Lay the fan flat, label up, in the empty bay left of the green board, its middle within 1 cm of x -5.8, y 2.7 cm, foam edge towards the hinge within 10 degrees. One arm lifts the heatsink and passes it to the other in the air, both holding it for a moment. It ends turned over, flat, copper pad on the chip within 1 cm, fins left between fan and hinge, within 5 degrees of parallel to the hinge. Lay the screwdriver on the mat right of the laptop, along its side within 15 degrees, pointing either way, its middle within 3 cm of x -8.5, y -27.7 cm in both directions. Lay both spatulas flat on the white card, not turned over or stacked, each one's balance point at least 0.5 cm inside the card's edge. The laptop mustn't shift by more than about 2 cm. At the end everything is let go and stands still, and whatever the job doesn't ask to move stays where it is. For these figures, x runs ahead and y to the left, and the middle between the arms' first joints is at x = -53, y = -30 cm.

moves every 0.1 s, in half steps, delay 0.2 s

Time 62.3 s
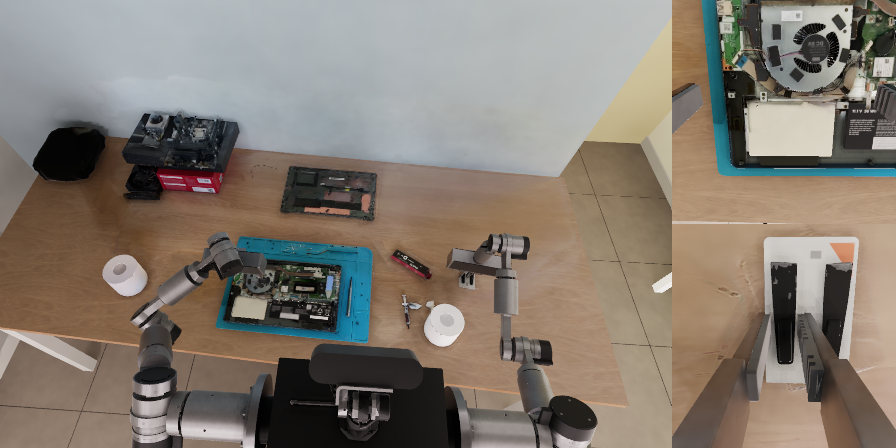C556 R612818407503598517598500480019e615760327 L431787392501598519600501490093e383746342

hold
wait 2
R500486500
R500472500
R500440492
R501408486
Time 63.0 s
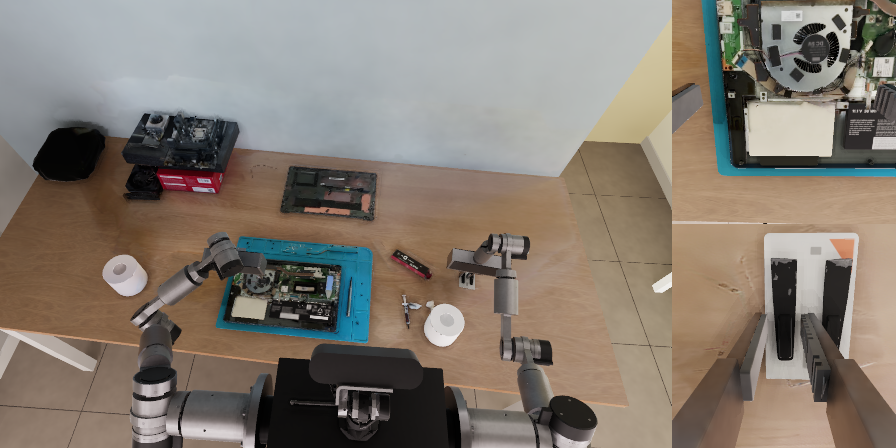C556 R612817407503599517598500481020e615760328 L431787392501598519600501490093e383746342

R501398486500500500531
R501400486500500500531
R500444494500500500520
R500488500500502500507e490496505
Re490502499
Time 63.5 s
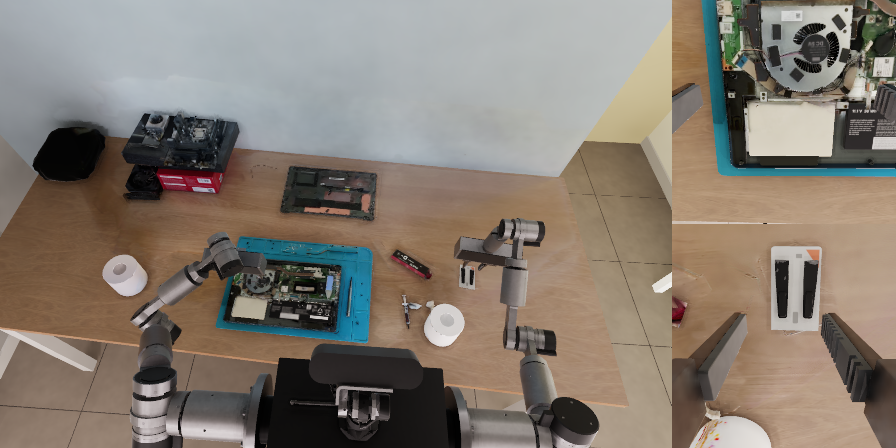C556 R612794404504599517598500481047e616754333 L431787392501598519600501490093e383746342

hold
hold
hold
hold
hold
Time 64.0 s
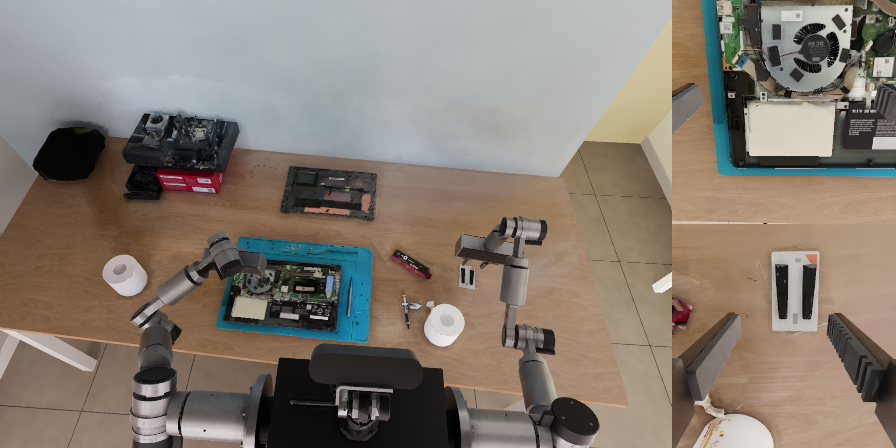C556 R612793404504598517598500480050e615754333 L431787392501598519600501490093e383746342

hold
hold
hold
hold
hold
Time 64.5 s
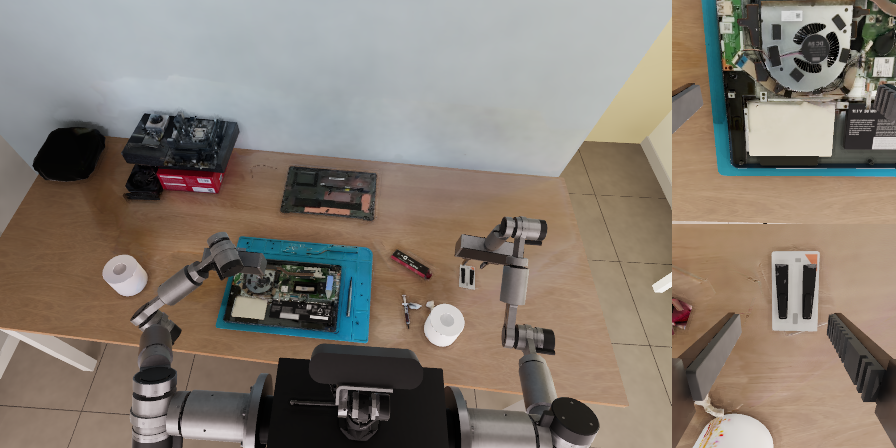C556 R612793404504598517598500480050e615754333 L431787392501598519600501490093e383746342

hold
hold
hold
hold
hold
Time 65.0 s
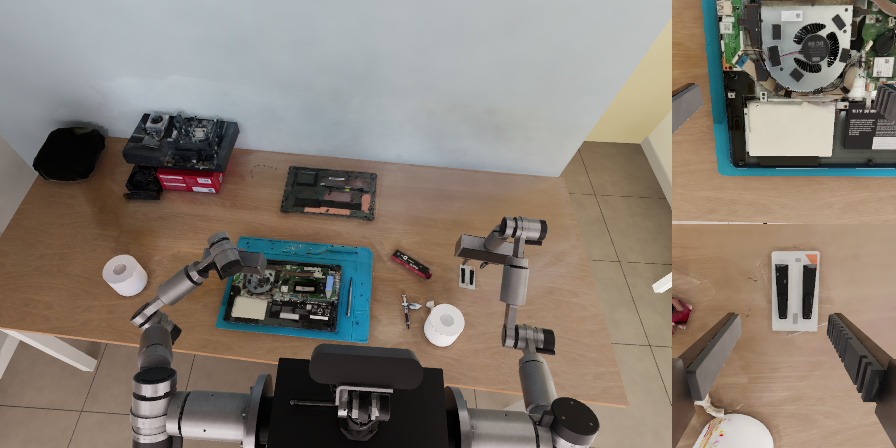C556 R612793404504598517598500480050e615754333 L431787392501598519600501490093e383746342

done
